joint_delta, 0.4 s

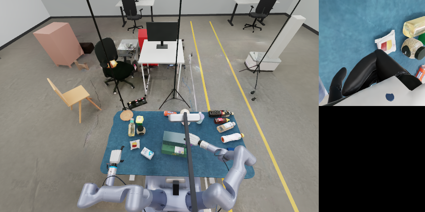R joints 55 -61 0 -89 -100 50 -24, 448 -163 163, 21 3 -98, 32 94 10, 55, tips -21 89 125, -37 135 142, -32 79 89, -45 82 71, -59 81 57. L joints -6 -66 -1 -92 86 85 6, 321 418 167, 45 -29 -85, 88 -2 47, 100, tips -1 72 139, 12 159 143, 18 81 91, 33 83 75, 50 82 65. Camera -69 72 1285, 63 3 -77, 2 -100 -3

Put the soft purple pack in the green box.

R559485546428586418415454i500500500
